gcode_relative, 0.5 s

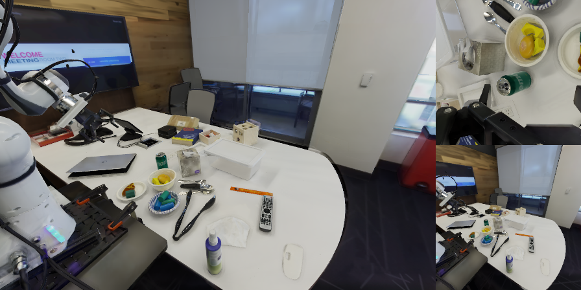R 202 -367 329, -45 -43 -78, 40 68 -61, 88. Camera -636 33 678, 47 -75 -47, -85 -52 -3

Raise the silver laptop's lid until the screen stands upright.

G91 G1 X60.1 Y12.5 Z-41.7 A-0.4 B1.5 C13.3 S88.0
